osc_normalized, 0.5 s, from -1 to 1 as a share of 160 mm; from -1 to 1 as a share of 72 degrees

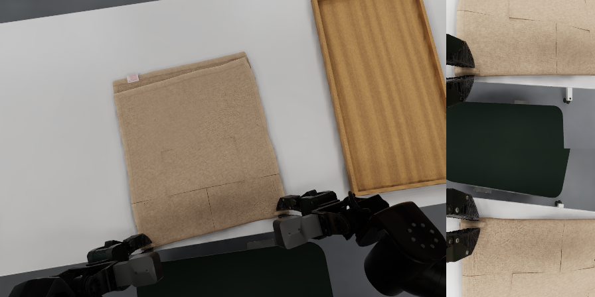R 288 -127 19, 16 39 -91, 97 9 21, 9. L 257 170 19, 22 -36 -90, -97 -9 -21, 9. Camera 229 12 996, 22 -3 -98, -14 -99 0

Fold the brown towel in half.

[0.062, 0.003, 0.455, 0.029, -0.013, -0.007, 1.00, 0.100, 0.019, 0.463, -0.025, -0.023, -0.017, 1.00]
